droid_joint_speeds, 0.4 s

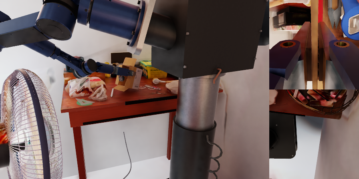R joints -158 -138 -112 84 -112 133, 333 -426 259, 2 1 -100, 0 -100 -1, 75. L joints 33 41 -104 80 20 28, 442 43 123, 48 -82 -31, 87 50 1, 2. Camera -552 466 405, 86 -38 -33, -40 -92 0

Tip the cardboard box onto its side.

[0.00, 0.00, 0.00, 0.00, 0.00, 0.00, 0.00, 0.43, 0.26, 0.09, 0.00, 0.65, 0.30, 0.79]
